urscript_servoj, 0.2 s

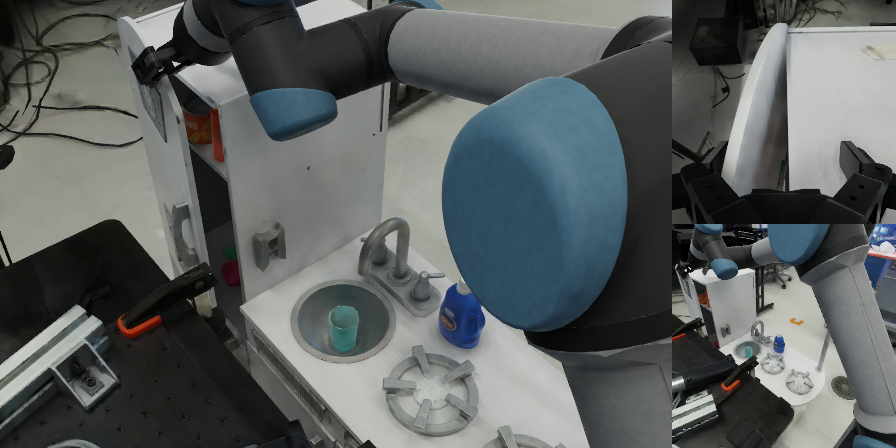R joints -184 -50 71 -154 -85 -5, 890 94 401, 69 4 -73, 5 -100 -1, 85. Camera 118 403 914, 58 -41 -70, -58 -81 0
servoj([-3.2109, -0.8693, 1.2368, -2.6938, -1.4853, -0.0798])
rq_move(1)

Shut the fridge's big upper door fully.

servoj([-3.2373, -0.8867, 1.2554, -2.7000, -1.4649, -0.1050])
